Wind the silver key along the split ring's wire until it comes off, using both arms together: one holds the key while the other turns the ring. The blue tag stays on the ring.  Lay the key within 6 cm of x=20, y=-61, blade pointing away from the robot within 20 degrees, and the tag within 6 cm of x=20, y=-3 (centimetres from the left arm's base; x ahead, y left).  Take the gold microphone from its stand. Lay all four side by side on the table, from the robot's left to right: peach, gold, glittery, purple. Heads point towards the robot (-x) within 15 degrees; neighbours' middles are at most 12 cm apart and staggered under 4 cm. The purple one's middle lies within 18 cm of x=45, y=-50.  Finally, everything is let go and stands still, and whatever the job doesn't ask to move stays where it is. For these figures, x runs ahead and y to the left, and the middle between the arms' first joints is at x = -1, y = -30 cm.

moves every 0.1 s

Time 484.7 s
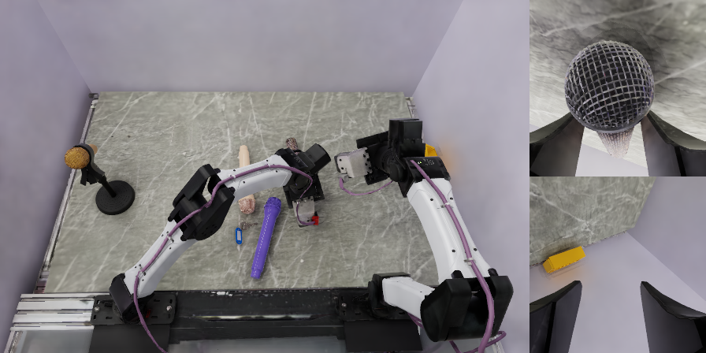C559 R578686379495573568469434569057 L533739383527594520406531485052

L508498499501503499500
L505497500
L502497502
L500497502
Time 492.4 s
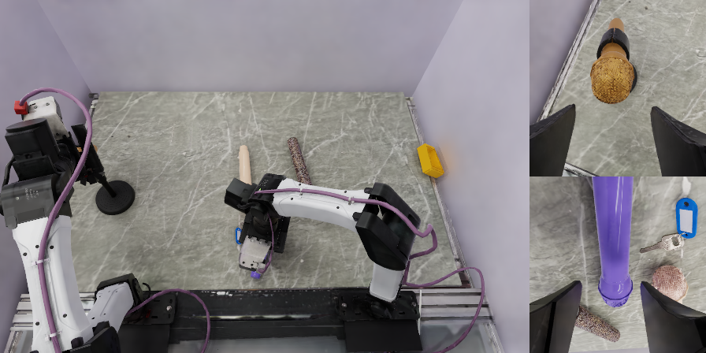C559 R505728341501600500403501524057 L401663352468556576592501539071

R497547502
R496536503
R496527503
R496517503
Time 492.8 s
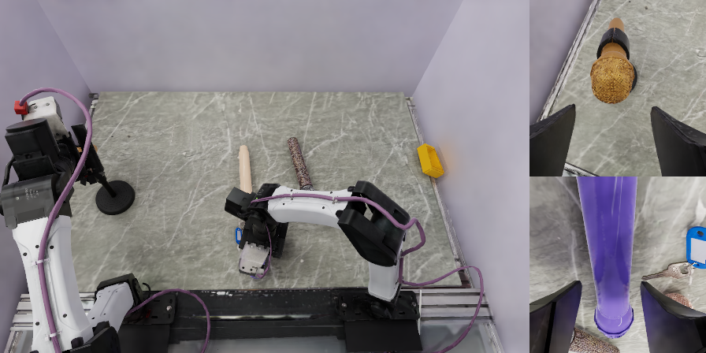C559 R505737341501600500403501524057 L401664352468557576592501539071

R498512502
R501510500
R503509499
R504509498
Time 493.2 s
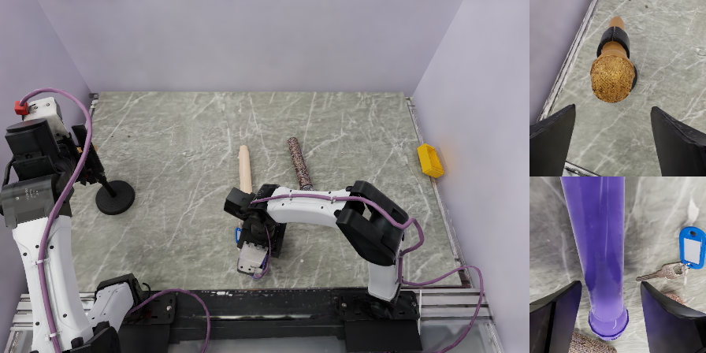C559 R503738342499600501403499524057 L401664352468557576592501539071

R504508498498500497500
R503506499499500498460
R502502500499500499460
R501499500500500500471
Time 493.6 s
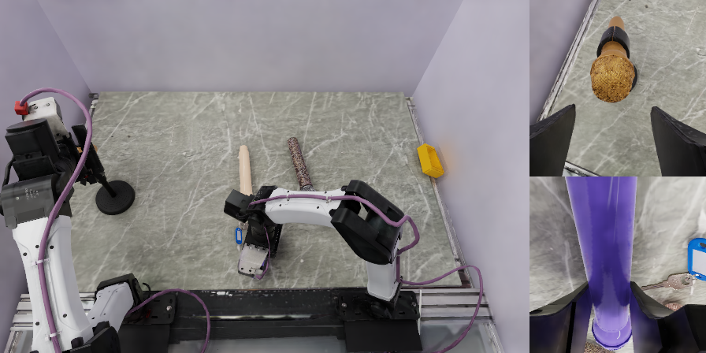C559 R504740341501600500403501524034 L401664352468557576592501539071

R501498500500500500483
R500498500500500500483
R501498500500500500483
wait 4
R500492500
R500485500
R501466501500501500490
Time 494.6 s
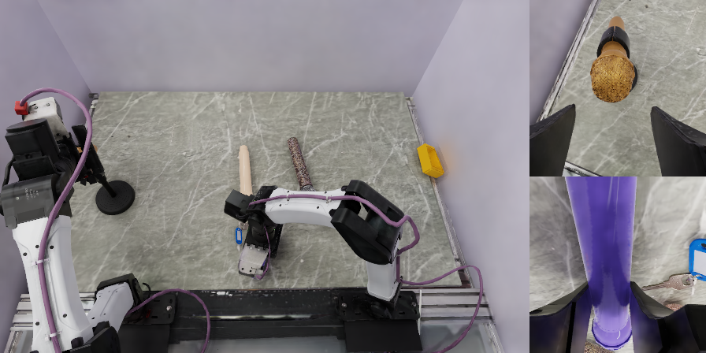C559 R504740341502600500403502524034 L401664352468557576592501539071

R502448502500503500490
R504440510501512502490
R510442515502522503490
R523462520501533501490
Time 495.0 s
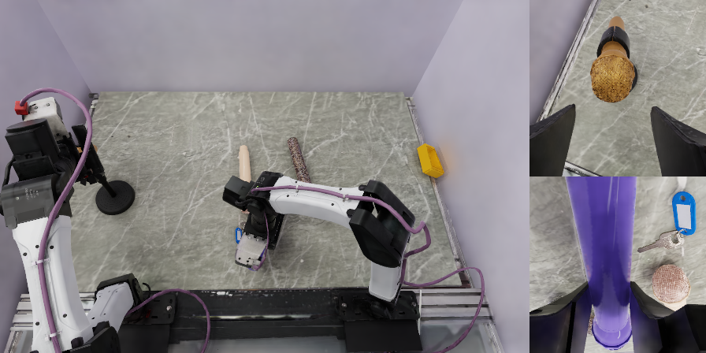C559 R505726343500600500405500533034 L401664352468557576592501539071

R531480523500541499490
R533489526500547499490
R530490528501550500490
R527490530502551501490
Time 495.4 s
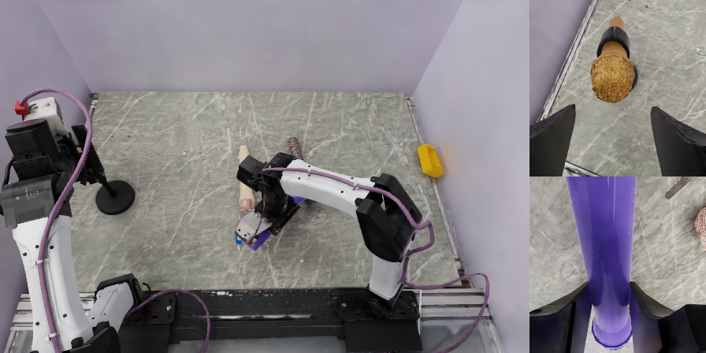C559 R515724349502600498423503564034 L401664352468557576592501539071

R525493529502550501490
R526496528501550500490
R527498528501551500490
R527498529501552500490
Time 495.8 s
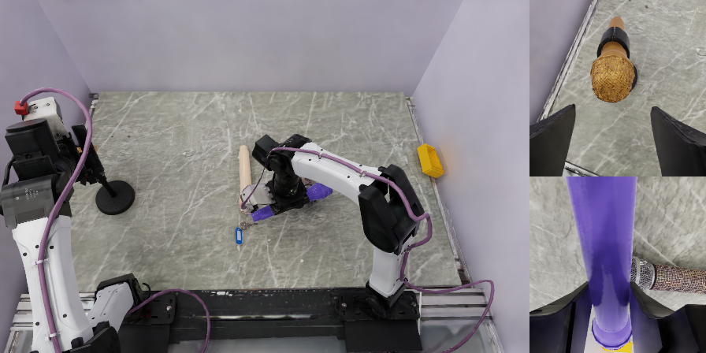C559 R525723359501600499467501594034 L401664352468557576592501539071

R526497529501551500490
R525497529501551500490
R525497529501550500490
R526498529501551500490
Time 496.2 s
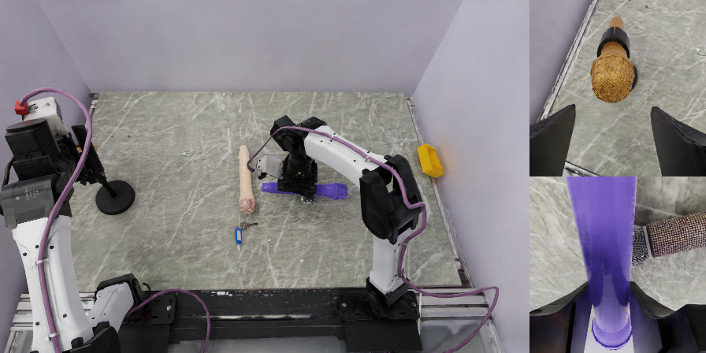C559 R534723367500600499514501599034 L401664352468557576592501539071

R527498529501551500490
R526498529500551500490
R525497528500550500490
R525497528500550499490
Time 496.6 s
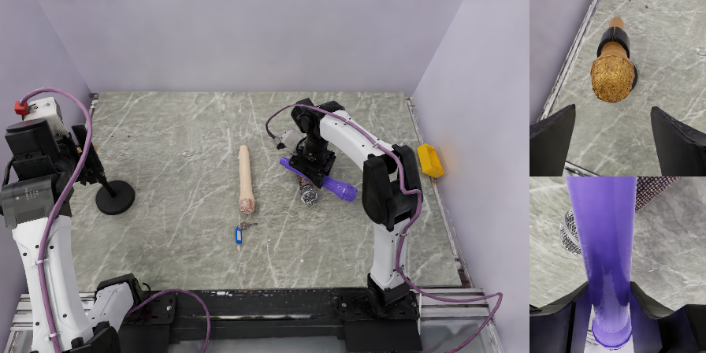C559 R542722375500600499553501585034 L401664352468557576592501539071

R526497528500551499490
R526498528500551499490
R527498528501551499490
R526501526500549499490
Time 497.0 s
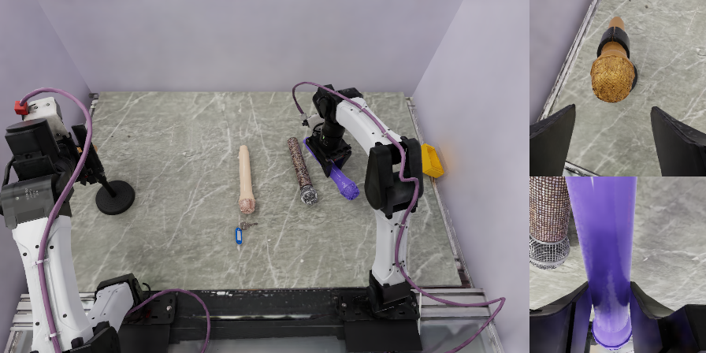C559 R551722383500600499586501551034 L401664352468557576592501539071

R524502525500547499490
R518515521500538499490
R512527516501529499490
R505534510501518499490
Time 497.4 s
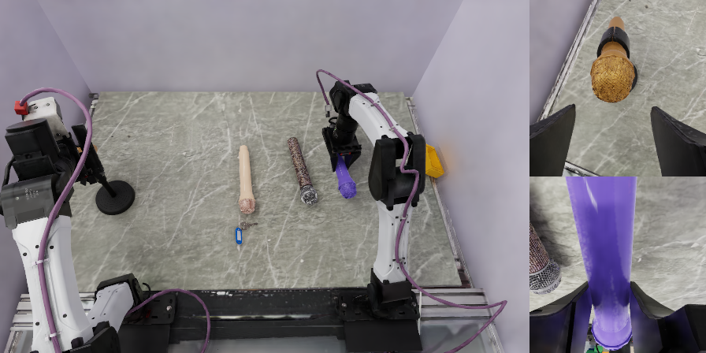C559 R558726388500600497599500513034 L401664352468557576592501539071

R501538509502511499490
R501534510502506500490
R501529511503505500490
R501523511504504500490
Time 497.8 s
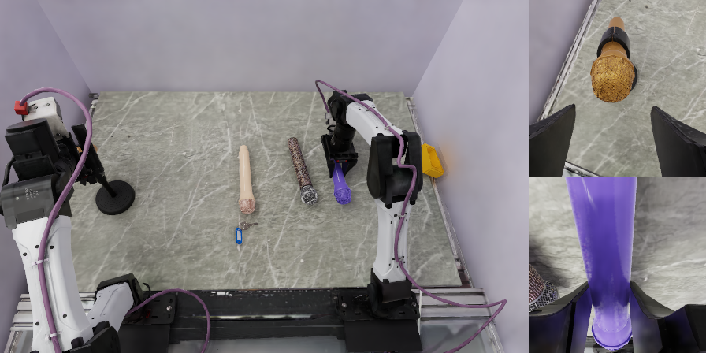C559 R558734388500600496600500509034 L401664352468557576592501539071

R502519510504503500490
R502515509503503499490
R502510509503503499490
R503508508502503499490
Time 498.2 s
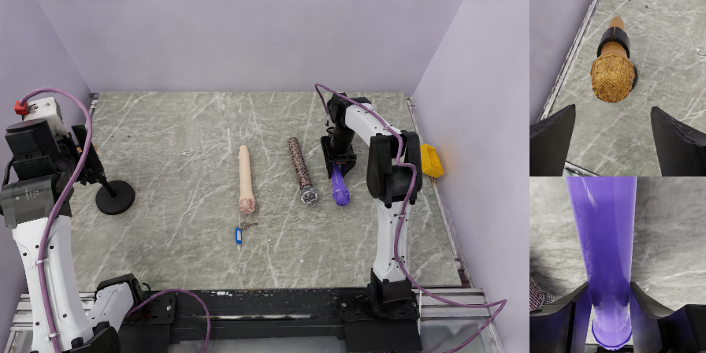C559 R557737389499600498600501508034 L401664352468557576592501539071

R503507507502503499490
R503507506502503499516
R503507506502503499516
R503507505501502499514
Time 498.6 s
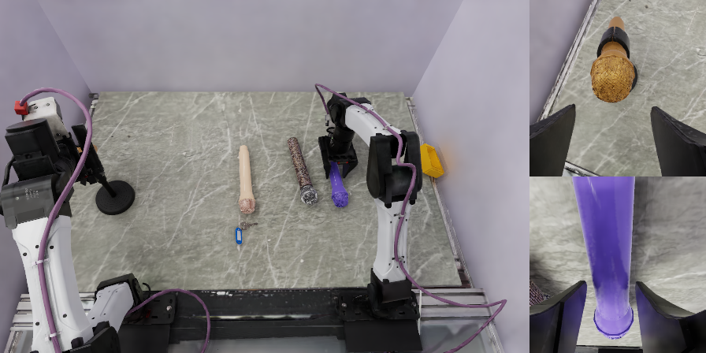C559 R557737389499600499600501507048 L401664352468557576592501539071

R503505504
R503504502
R502500502
R501498502
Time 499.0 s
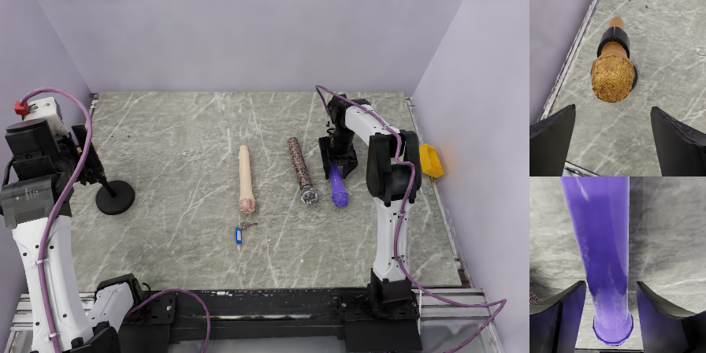C559 R558739390499600498600501506048 L401664352468557576592501539071

R500498501
R500498501
R500498501
R500498501
R501498501
R500498501
R500498501
R500498501
R500498501
R500498501
R500498501
R500498501
R500498501
R500498501
R500498501
R500498501
R500498501
R500498501
R500498501
R500498501
R500498501
R500498501
R500498501
R500498501
R500498501
R500492501
R500486501
R499468501
R498452498
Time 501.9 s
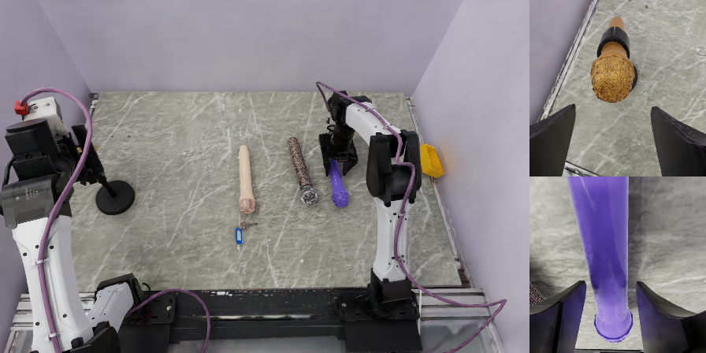C559 R557736392499600501600501506048 L401664352468557576592501539071

R487446492504497499505
R477449485507493498505
R458464475512488497511
R441480470516484497508
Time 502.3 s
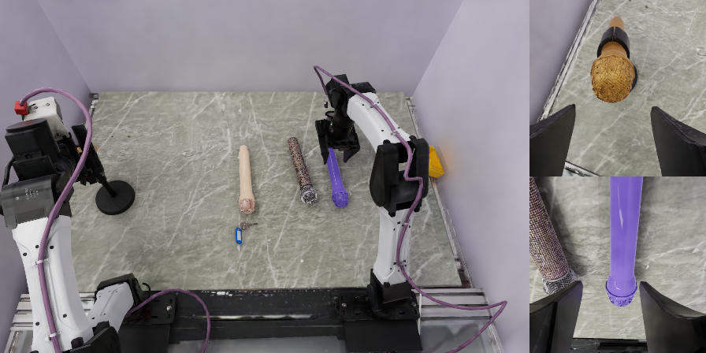C559 R551719390500599513599498514057 L401664352468557576592501539071

R430494469520482497513
R427498480525482499508
R429497489529485501512
R430494494531487502508
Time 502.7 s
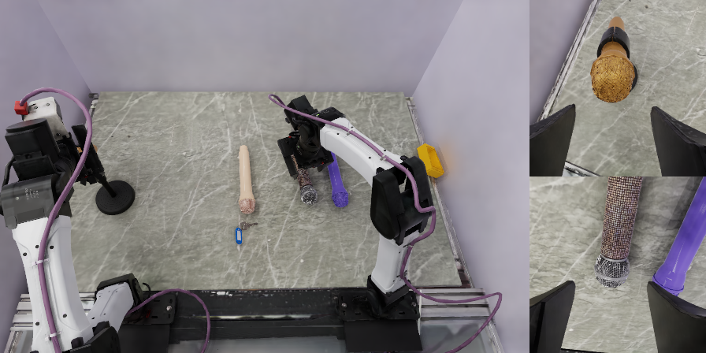C559 R529717379497594533593491535072 L401664352468557576592501539071

R428493494532488504509
R424491493533487506500
R424490492532488508500
R424489492532489510500
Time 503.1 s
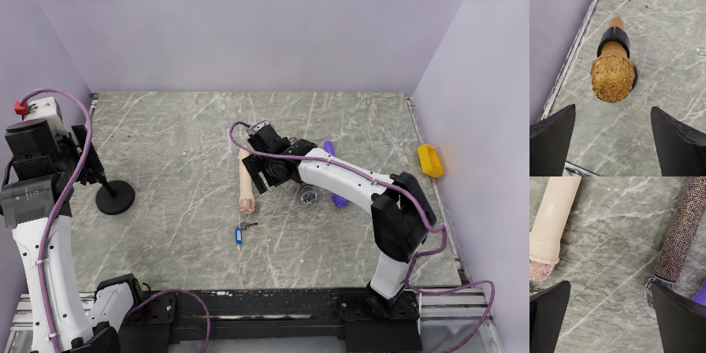C559 R506715373485582556586483549078 L401664352468557576592501539071

R426487494531491513500
R427486493531491514500
R424483492530491516500
R421482490530491517500
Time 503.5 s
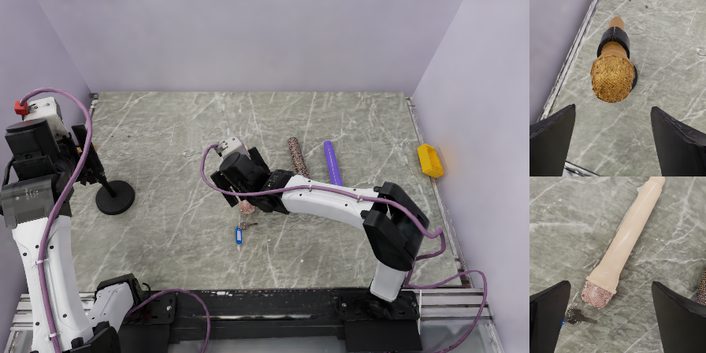C559 R484709368467561572581480555078 L401664352468557576592501539071

R419486489529491518500
R421494487526492517500
R425499486524492518500
R426496485523493519500
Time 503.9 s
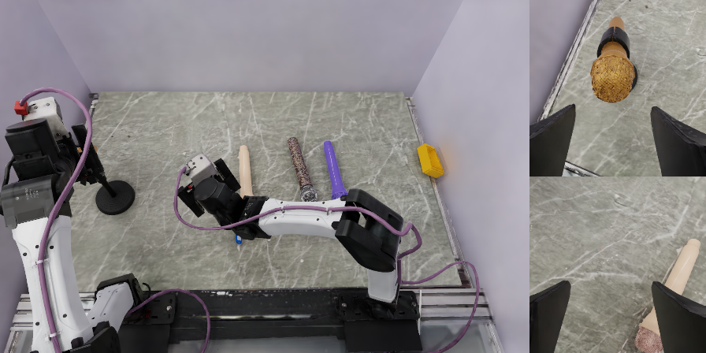C559 R461707363451537579578478559078 L401664352468557576592501539071

R424488484522493523500
R420481482521492525500
R418474480519492528500
R419472479517492530500
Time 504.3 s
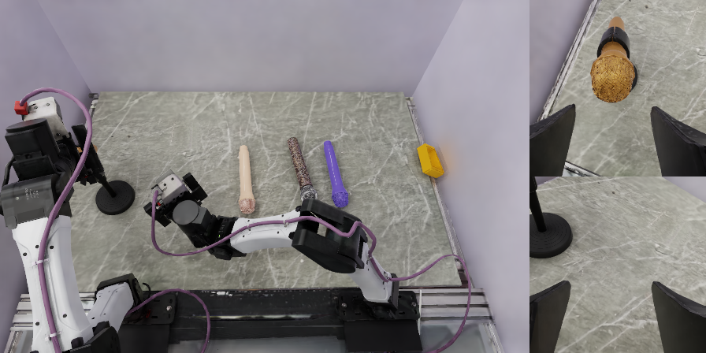C559 R437705358439512578576482562078 L401664352468557576592501539071

R427476478514492529500
R434482478512493526500
R447488480509494521500
R456491481507494518500
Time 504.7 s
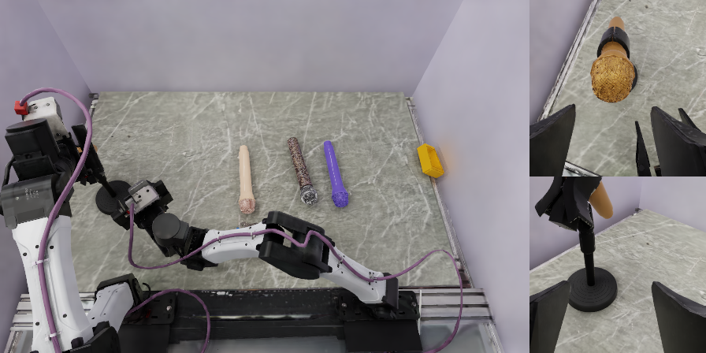C559 R417699354434488575575493565078 L401664352468557576592501539071

R469496484505495513500
R478500486503496510500
R487506488502496506500
R491510489501497503500
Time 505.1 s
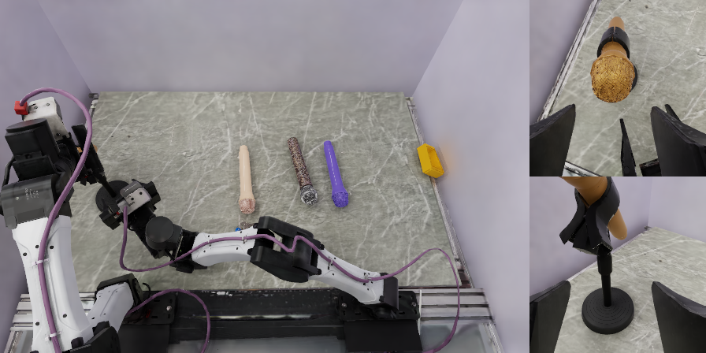C559 R412695353435480573575499566078 L401664352468557576592501539071

R493512489501497501500
R493514489501497501500
R493514489501497501500
R493514489501497501500
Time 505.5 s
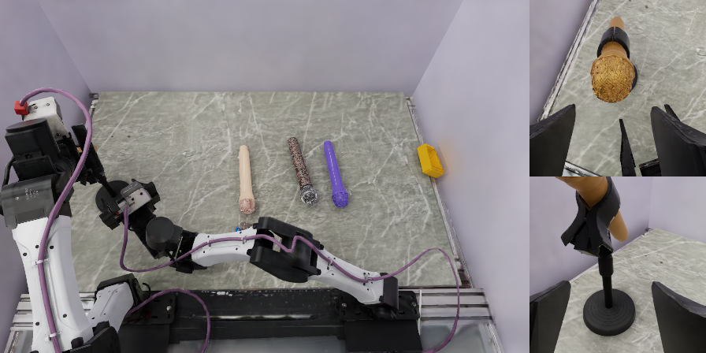C559 R412695352435479573575500566078 L401664352468557576592501539071

R494514490501497500500
R496509492
R498501496
R499496500
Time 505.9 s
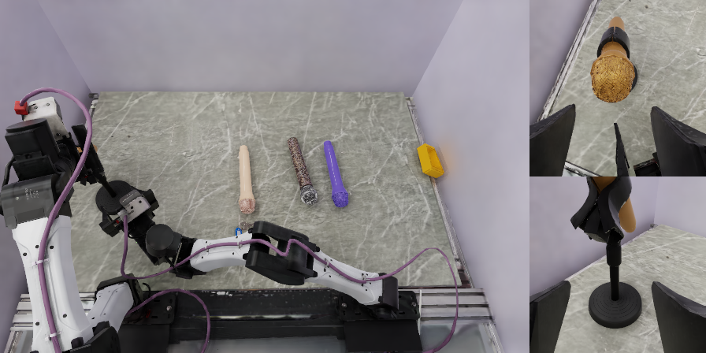C559 R411699350434479572574499568078 L401664352468557576592501539071

R500496501
R500498501
R500498502
R500499502
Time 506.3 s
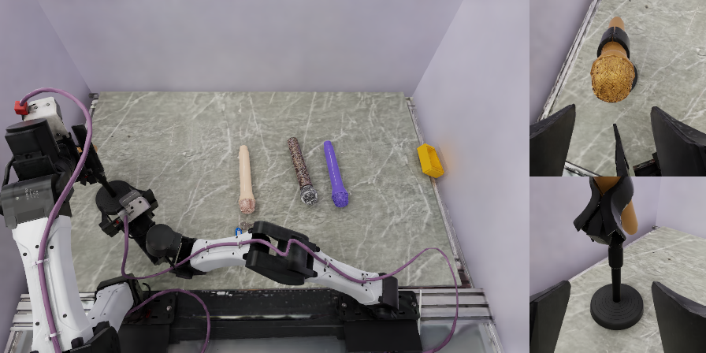C559 R410699349433478571573499568078 L401664352468557576592501539071

R501499502
hold
L499504502498500499500
L497508504496500498500
L495514509493500497500
L493518511492500497500
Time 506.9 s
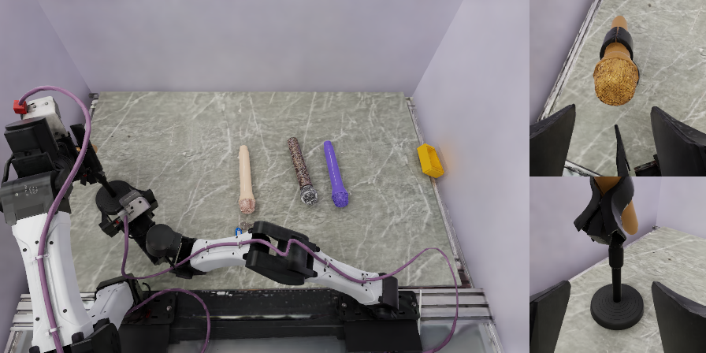C559 R410699349433478571573499568078 L399664352467558574592501540071

L494521513492502497500
L496519512494502497500
L497516512497502498500
L498515513
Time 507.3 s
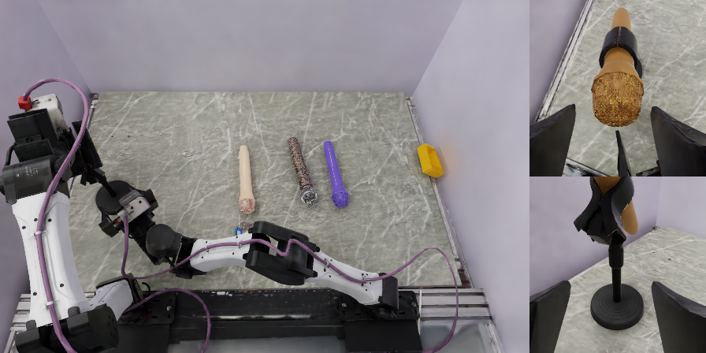C559 R410699349433478571573499568078 L397670356468565569592502540071

L497519515
L496522515
L496519514
L497516512
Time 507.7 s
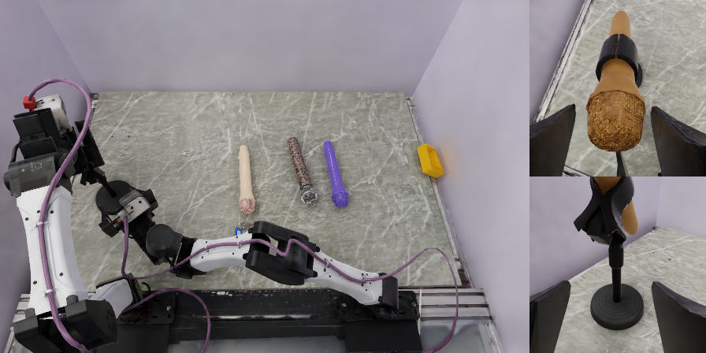C559 R410699349433478571573499568078 L396674360469566569592502540071

L498511509
L500509506
L501508503
L501508502
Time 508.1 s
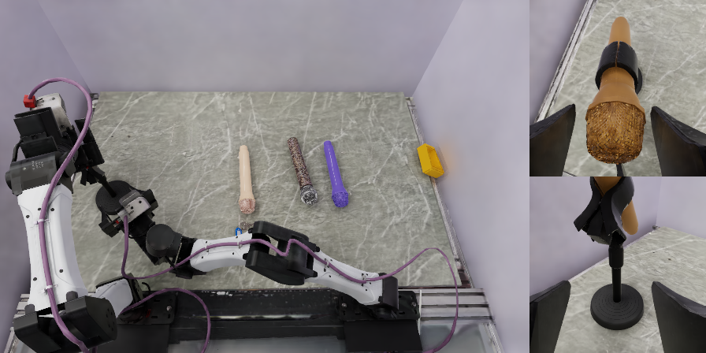C559 R410699349433479571573499568078 L395675362468564570592502540071

L502509501
L502509501
L502508501498502499460
L501505501499501499460
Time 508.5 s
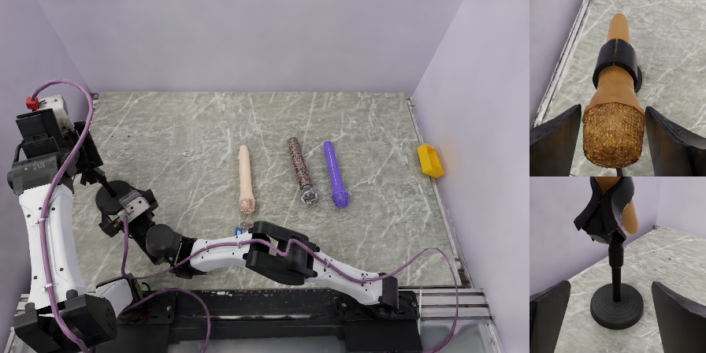C559 R410699349433479571573499568078 L395677362470566569592501539055

L500502501500501500470
L500501500500500500482
L500501500500500500482
L500501500500500500482
